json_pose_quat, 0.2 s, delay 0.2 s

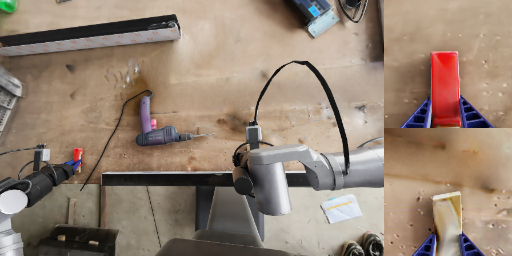R 250 -83 22, 14 1 -99, 6 -100 0, 25. L 211 619 24, 42 2 -91, 5 -100 0, 29. Camera 305 4 703, 6 18 -98, 1 -98 -18
{"right": {"position": [0.250, -0.083, 0.022], "rotation": [0.002, -0.997, -0.028, -0.069], "gripper": 0.025}, "left": {"position": [0.211, 0.619, 0.024], "rotation": [0.006, -0.976, -0.023, -0.215], "gripper": 0.029}}

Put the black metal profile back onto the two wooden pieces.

{"right": {"position": [0.248, -0.082, 0.020], "gripper": 0.050}, "left": {"position": [0.212, 0.620, 0.023], "rotation": [0.006, -0.976, -0.022, -0.219], "gripper": 0.050}}
